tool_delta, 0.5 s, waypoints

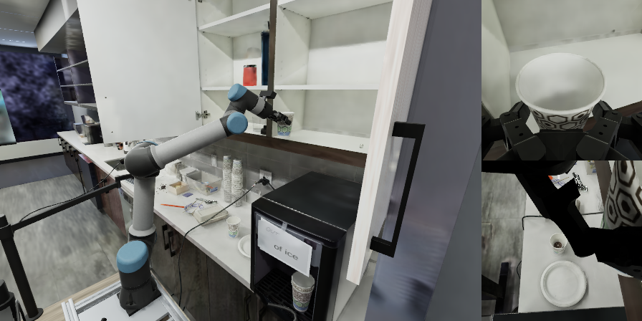R 202 141 1081, 78 47 41, 46 0 -89, 76. Camera 890, 0 29 96, 100 0 0

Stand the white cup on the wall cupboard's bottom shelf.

R515496532506500497501
